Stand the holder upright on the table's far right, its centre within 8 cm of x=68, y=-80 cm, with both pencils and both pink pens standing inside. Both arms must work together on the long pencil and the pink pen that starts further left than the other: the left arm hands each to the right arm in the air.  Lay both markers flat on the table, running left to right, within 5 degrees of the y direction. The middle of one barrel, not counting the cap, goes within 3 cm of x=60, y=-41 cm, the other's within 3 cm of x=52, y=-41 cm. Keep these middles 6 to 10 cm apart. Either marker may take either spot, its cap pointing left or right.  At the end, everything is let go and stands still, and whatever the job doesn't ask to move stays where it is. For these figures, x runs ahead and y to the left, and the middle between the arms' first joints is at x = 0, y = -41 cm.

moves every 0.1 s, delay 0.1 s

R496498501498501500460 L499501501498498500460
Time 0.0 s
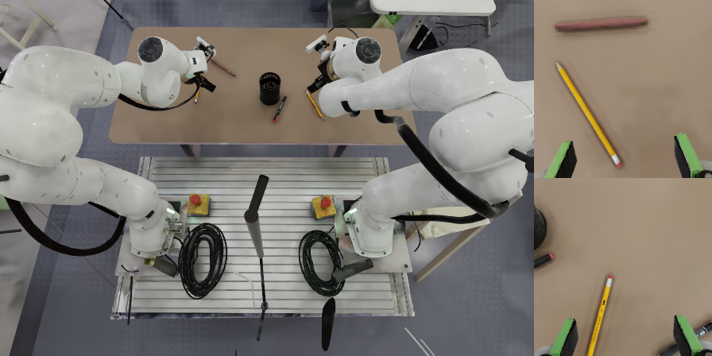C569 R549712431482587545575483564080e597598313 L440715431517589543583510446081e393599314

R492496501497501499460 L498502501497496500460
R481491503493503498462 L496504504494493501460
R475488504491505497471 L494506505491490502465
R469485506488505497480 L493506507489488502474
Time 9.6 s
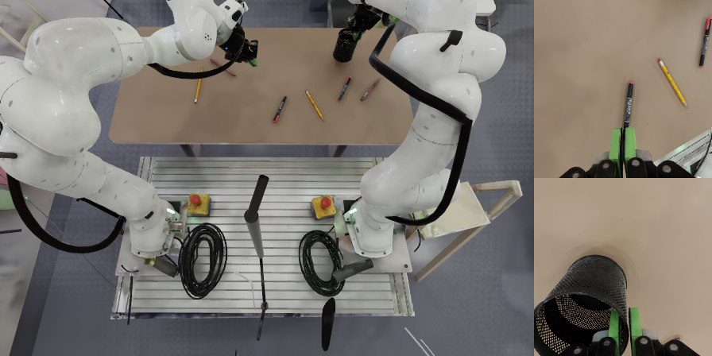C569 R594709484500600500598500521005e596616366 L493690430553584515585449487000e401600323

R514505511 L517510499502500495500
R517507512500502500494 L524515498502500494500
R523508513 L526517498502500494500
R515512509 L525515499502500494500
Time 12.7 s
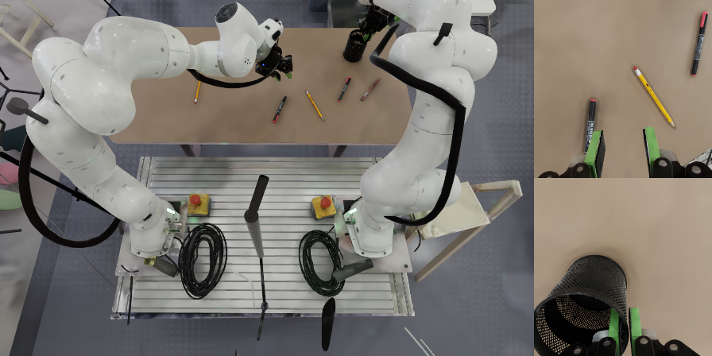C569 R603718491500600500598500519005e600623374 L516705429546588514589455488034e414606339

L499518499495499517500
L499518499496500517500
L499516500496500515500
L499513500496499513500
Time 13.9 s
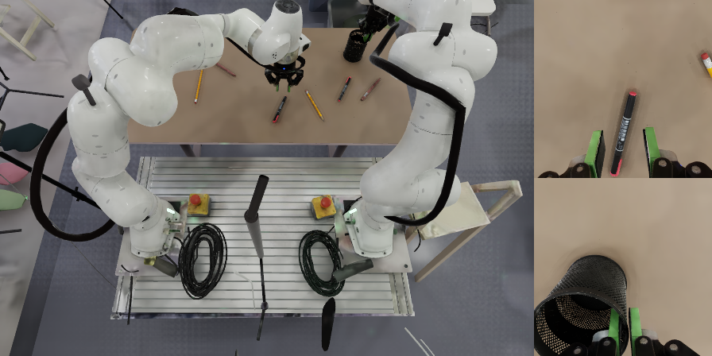C569 R603718491500600500598500519005e600623374 L515721428502600500600498492034e429618350

hold
hold
hold
hold
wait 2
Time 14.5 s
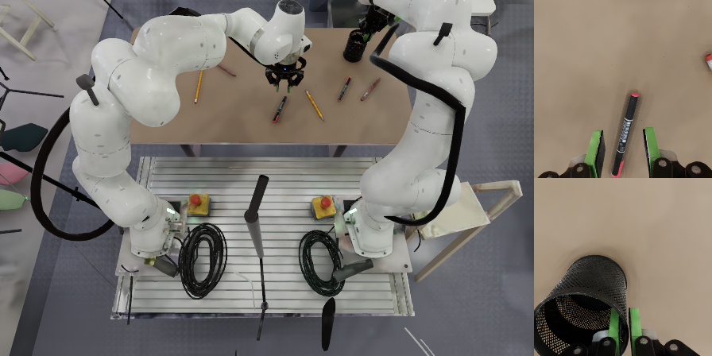C569 R603718491500600500598500519005e600623374 L515721428500600501600500492034e430618351

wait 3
L493500501
L486500502
L474499503
L467500503500499500500
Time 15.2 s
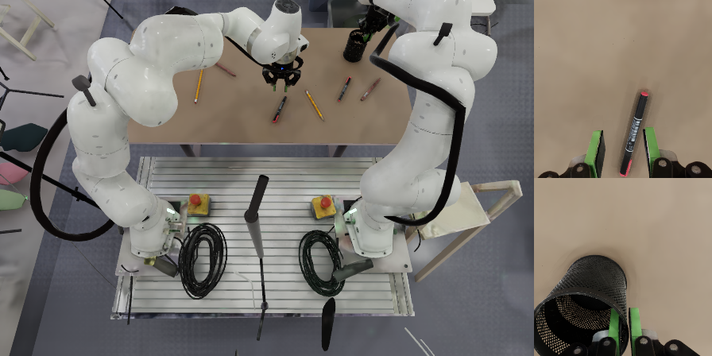C569 R603718491500600500598500519005e600623374 L510721429499600500600501492034e427616349

L470500502
L472501503
L470501503
L464501504
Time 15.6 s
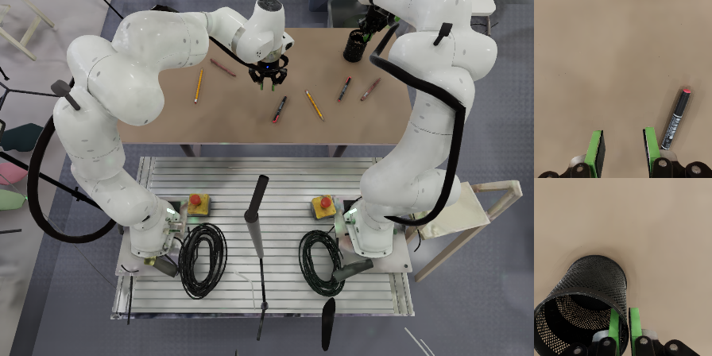C569 R603718491500600500598500519005e600623374 L498721429499600500600501493034e422612347

L476499502
L479500501
L474501503
L462501505500499499500
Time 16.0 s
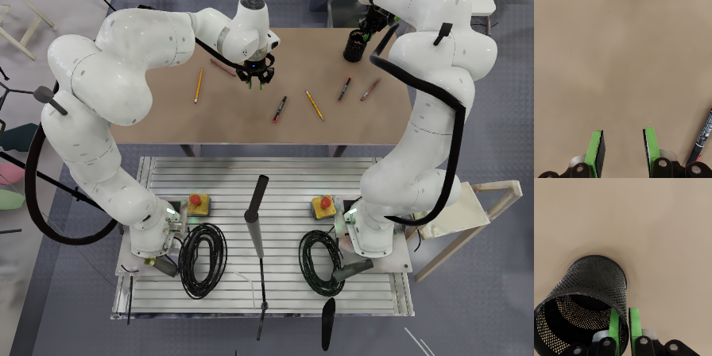C569 R603718491500600500598500519005e600623374 L487721430499600500600501493034e417609344

L475499503
L479500501
L475501503
L462501505
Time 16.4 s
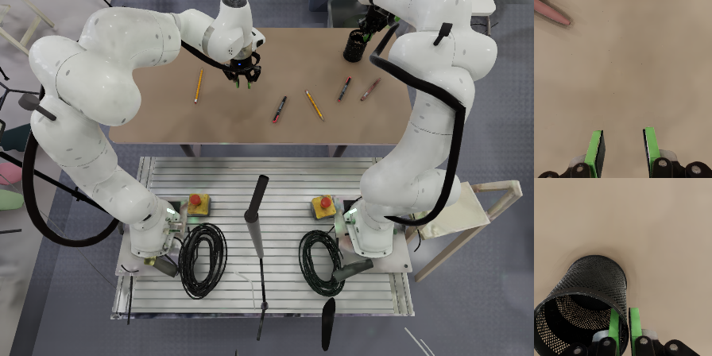C569 R603718491500600500598500519005e600623374 L475721432500600500600500494034e412607341

L475499503
L480500501
L475501503
L461501505
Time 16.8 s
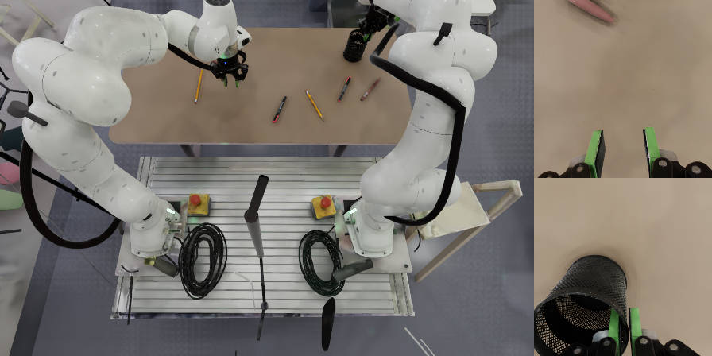C569 R603718491500600500598500519005e600623374 L464721433500600500600500494034e408605339

L474499503500500500500
L480500501
L475501503
L463500505
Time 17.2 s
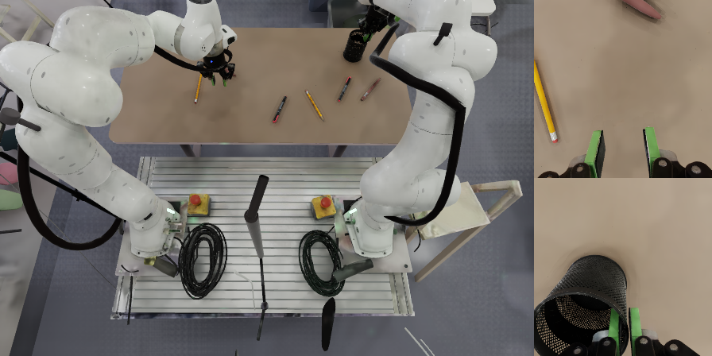C569 R603718491500600500598500519005e600623374 L452721434499600499600500494034e404603337

L475499503
L484500501500499500500
L485501502
L479500504
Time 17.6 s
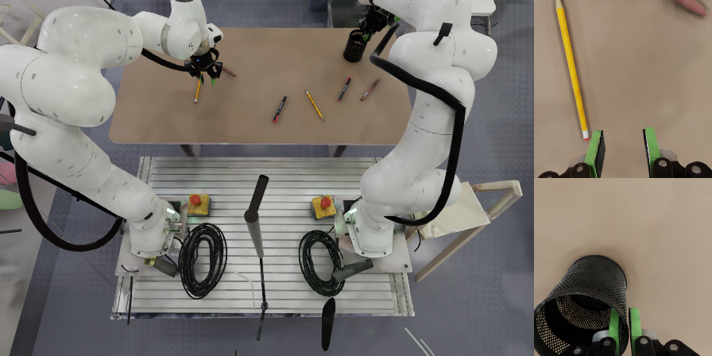C569 R603718491500600500598500519005e600623374 L441720435500600499600500495034e401603335

L484499502
L490500501
L492501501
L491501502
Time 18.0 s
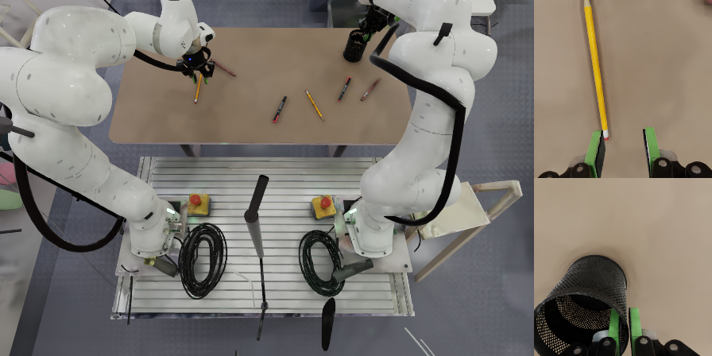C569 R603718491500600500598500519005e600623374 L435720436500600499600500496034e400602334

L492500501
L493500501
L493500501
L493500501
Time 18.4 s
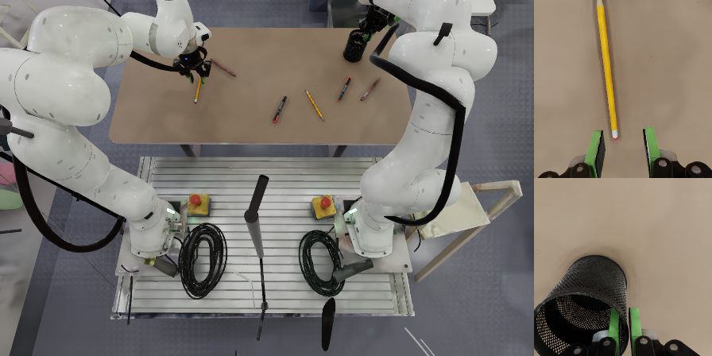C569 R603718491500600500598500519005e600623374 L432720436500600499600500496034e399602334

L496500501
hold
hold
hold
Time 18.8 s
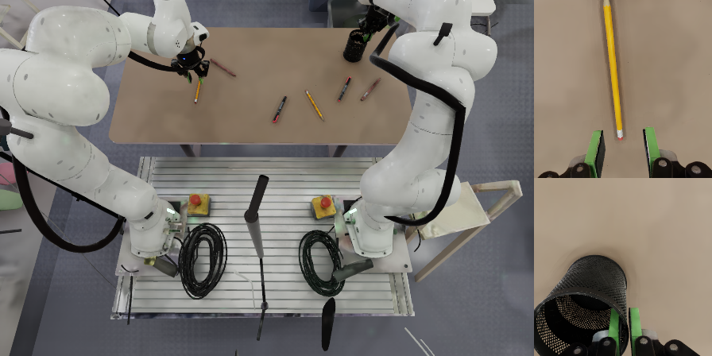C569 R603718491500600500598500519005e600623374 L431720436500600499600500496034e399602334

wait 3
L498506504
L497513507500501500500
L497520509500502500500
L499519508
L500515506501501499500
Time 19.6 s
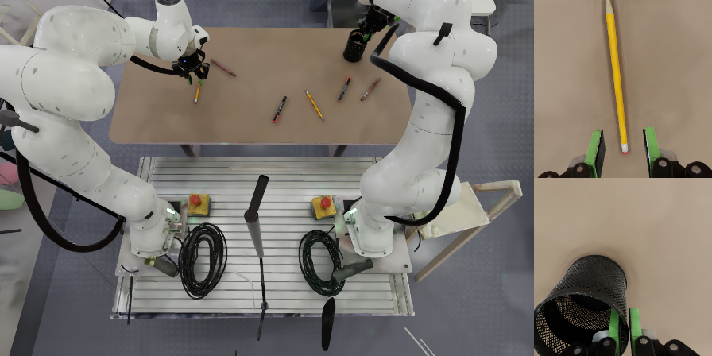C569 R603718491500600500598500519005e600623374 L429726438499600499600501494034e400603337

L499511505
L499509503
L499506502
L500505502
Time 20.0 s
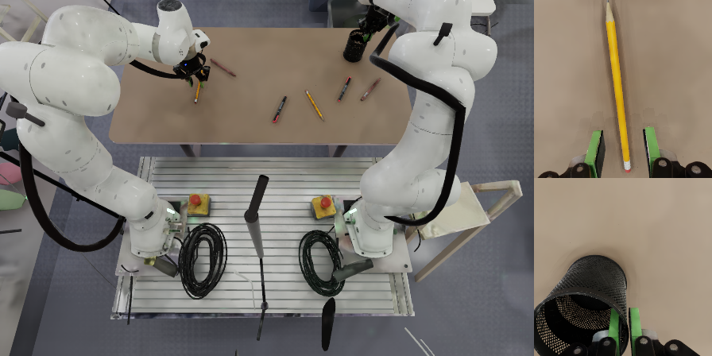C569 R603718491500600500598500519005e600623374 L429731440500600500600500494034e402604341

L500507501
L500509501
L501508501
L501504501
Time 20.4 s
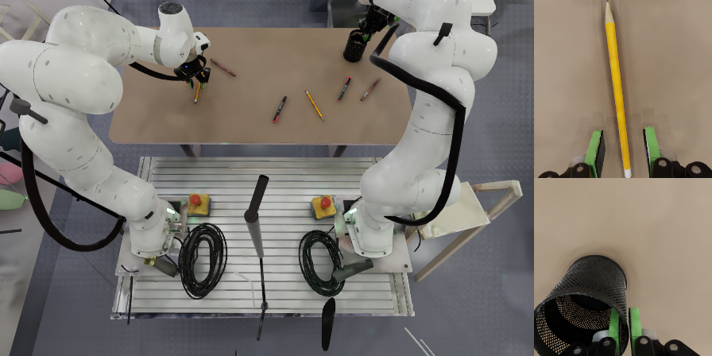C569 R603718491500600500598500519005e600623374 L429733440500600500600501494034e402605342

L500502501
hold
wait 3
R500500500500501500534 L500501501500501500466
R500500500500501500534 L501500501500501500466
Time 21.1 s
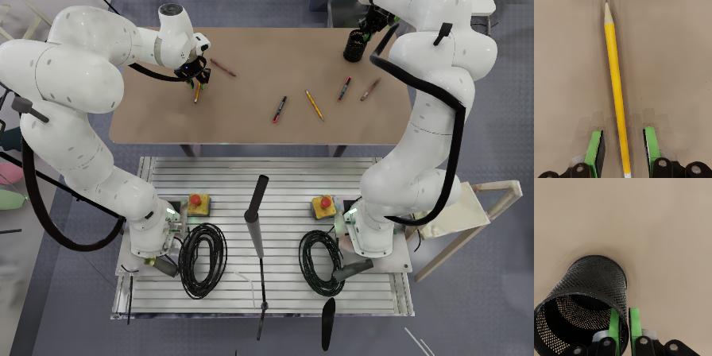C569 R603718491500600500598500519006e600623374 L429734440500600500600500493032e402605342

R500500499500500500533 L501499500500500500469
R500497499500500500524 L501499500500500500479
R500490499500500500516 L500499499499500500488
R500485498499500500507
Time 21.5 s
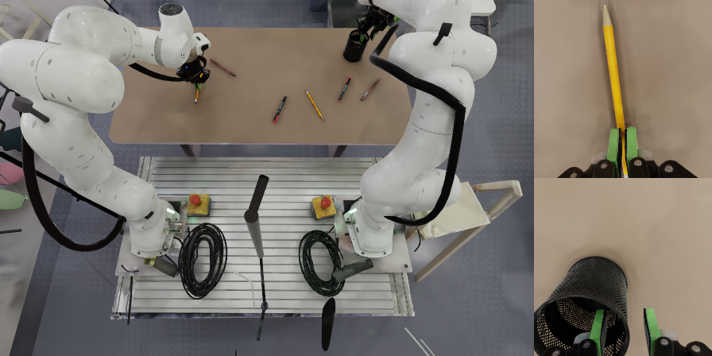C569 R603718491500600500598500519036e599623374 L429734440500600500600500493001e402605342

R496474497499500501500 L501493500
R492467496499500502500 L502489500
R493477496 L502490499
R483482492498500504500 L510485498501500497500
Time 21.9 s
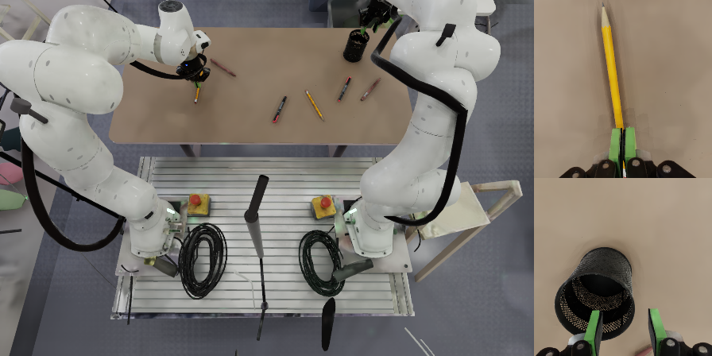C569 R601707490498600499598502519040e599621371 L430731440500600500600500493000e402605341

R471483489497499508500 L520480497502500495500
R463480486497499509500 L529478496502501493500
R467483485497499509500 L530485495502501492500
R468493486497499509500 L531491497502500492500
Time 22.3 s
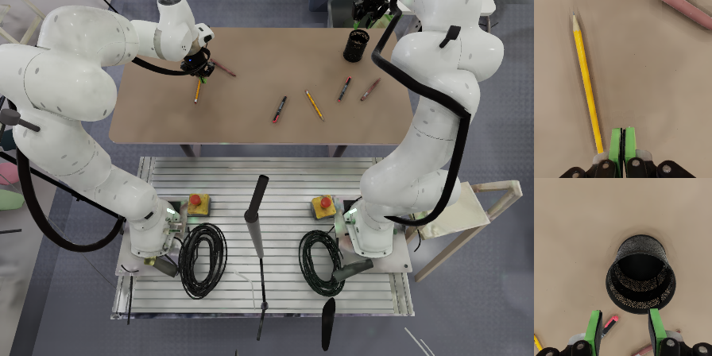C569 R589700485488599496597512519040e598618369 L438724440508600503599493492000e401603337

R481498493499499505500 L518495498501500495500
R482493492499499505500 L519492497501500495500
R474492488498499507500 L525491498502500493500
R466490486497499509500 L535489496503501491500
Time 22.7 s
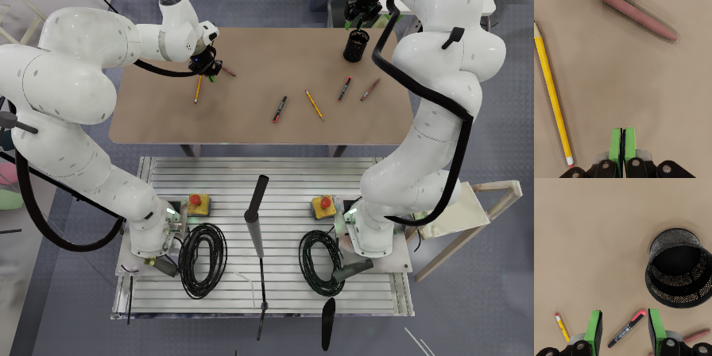C569 R579698481479597492595522520040e598617367 L448721439517598505598484492000e402603336

R481494491498500505500 L521494496501501495500
R481494491498500505500 L518494498501500495500
R474493489498499507500 L525491498502500493500
R465490486498498509500 L536489496503501490500
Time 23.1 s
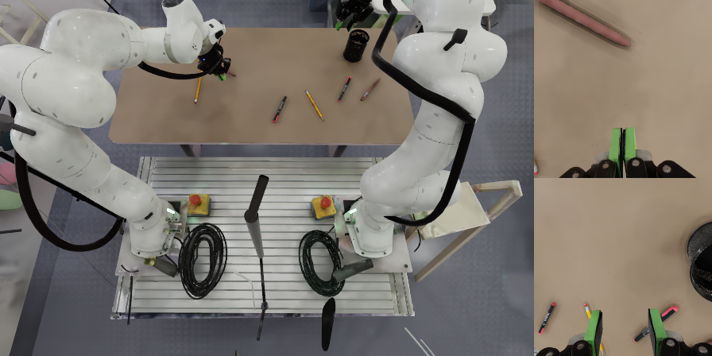C569 R569695477470595489593532520040e597616365 L459717439525596508596475491000e402603335

R481493491498499505500 L521494497502500494500
R482495492498500505500 L518494498501500495500
R474493490498500507500 L525491498502500494500
R465490487497499509500 L536488496503501491500
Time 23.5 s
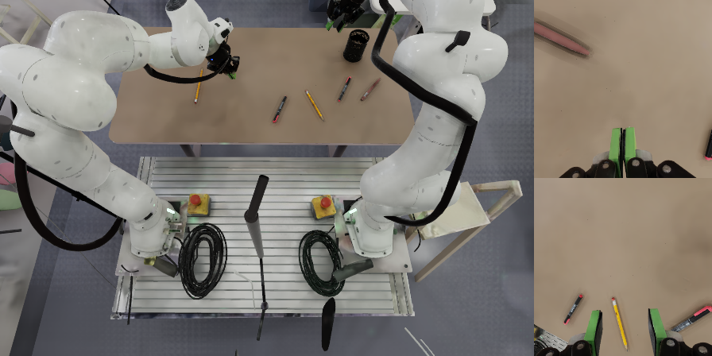C569 R558692473461591486589541520040e597614364 L469714438535593510594466490000e403603334

R481494490498499505500 L520495498502501494500
R482494492498499505500 L518495499501500495500
R474493490498499507500 L525493499502500493500
R465490486497499509500 L537489497503501491500
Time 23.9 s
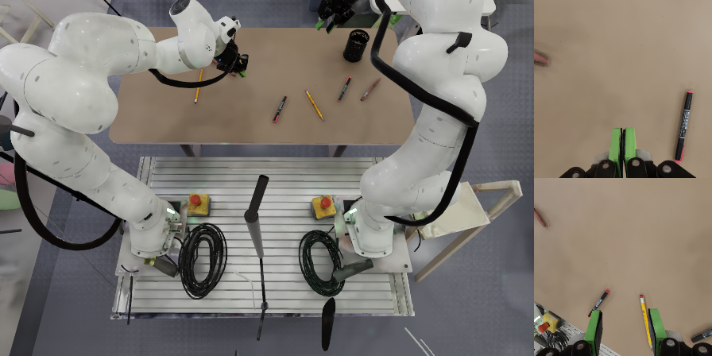C569 R548688469453587482584550520040e596614363 L480711437543589513590458488000e405603334

R481494491499500505500 L521496498501500495500
R482494492499500505500 L519495501501500495500
R474492490498499507500 L526490500502501493500
R465491486497499508500 L537489497503501491500
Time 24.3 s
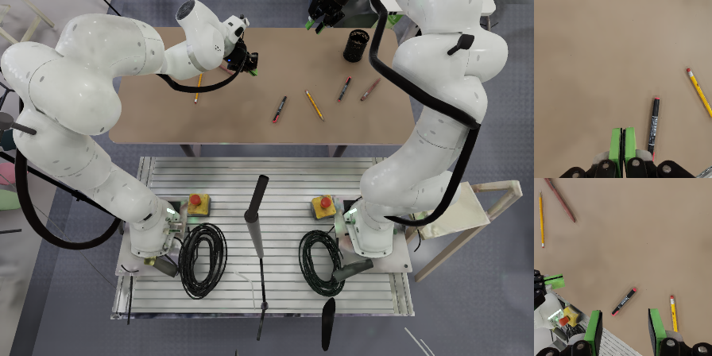C569 R538685465445581479579558520040e595613361 L491707437552584515586450487000e407603334

R481495492498500504500 L521496498502500495500
R484500493499500504500 L519494500502500495500
R478503491499500505500 L525489500502500493500
R472504489499499505500 L534487499502500492500
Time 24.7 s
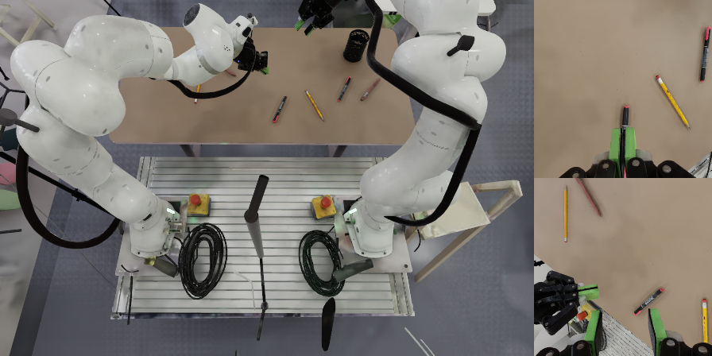C569 R528684461439576476574565518040e594612361 L501704436559579517581443485000e409604335

R483502493 L521496500501500496500
R490504496 L512495502501500497500
R491508496499501501500 L512491502
R487511495 L515490501501501497500
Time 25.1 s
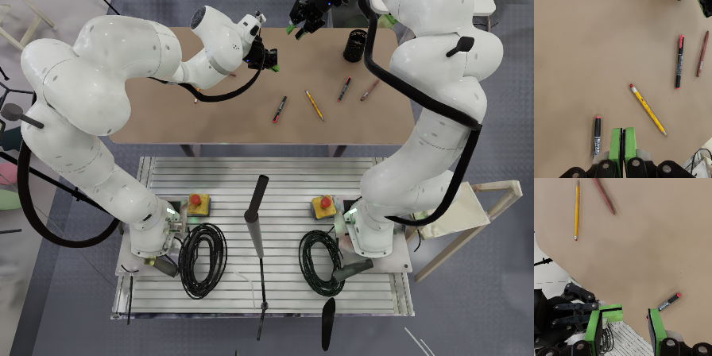C569 R521685458437574475572567518040e593612360 L510701436564574519577438484000e411605336

R489508497 L513493502
R493505498 L508496502
R495504498 L507496501500500499500
R495505498 L506496500
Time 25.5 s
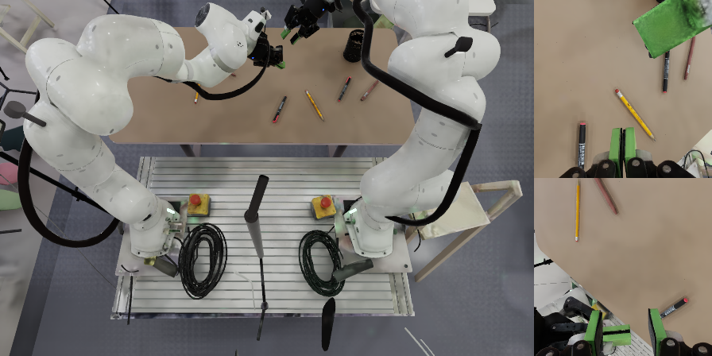C569 R517688456437573475571568518040e592612360 L514698436566573519575436483000e412605337

R494506498 L506496502
R494506498 L506495502
R495506499 L506495502
R497503500 L503497501
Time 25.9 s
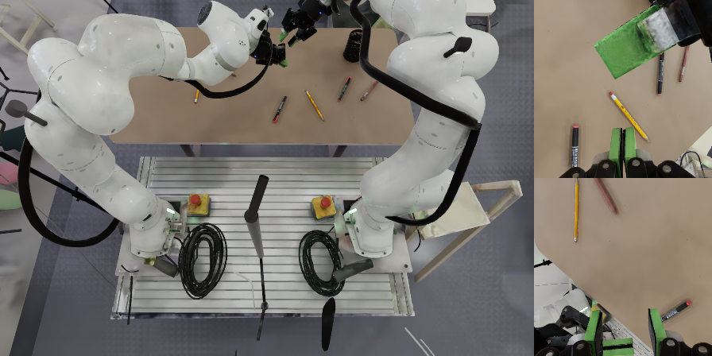C569 R515691455437573475571568518040e591612360 L516696437566572519575436483000e413605337

hold
hold
hold
hold
hold
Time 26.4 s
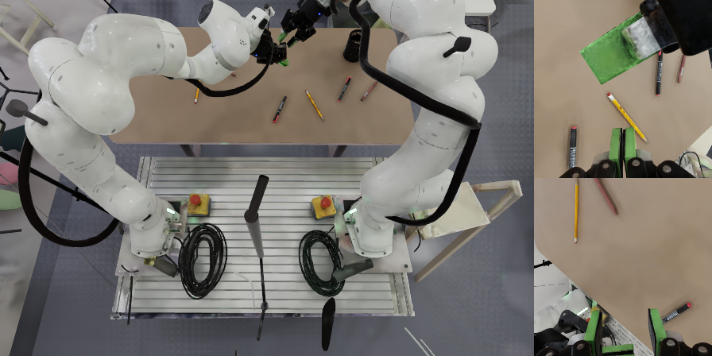C569 R514691455437573475571568518040e591612361 L517696437566572519575436483000e413605337

R505496501500500501494 L496495499500500499534
R509491503500500501494 L491490497500500499534
R516489501500499498500 L478486495500500501531
R520490499500498496500 L468487494499500504522
